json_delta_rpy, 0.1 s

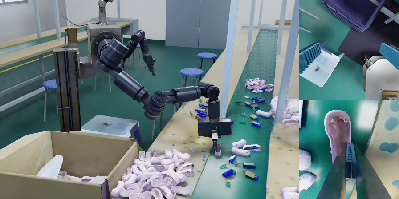R 555 -581 20, 9 -3 -99, -92 39 -10, 2. L 463 435 153, 28 2 -96, 0 -100 -2, 91. Base. Camera -111 -2014 852, 21 92 -34, 98 -22 0

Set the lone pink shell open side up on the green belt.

{"right": {"position": {"x": -0.1, "y": -1.0, "z": -1.2}, "rotation": {"roll": -0.4, "pitch": 0.1, "yaw": 0.0}, "grip": 0.16}}
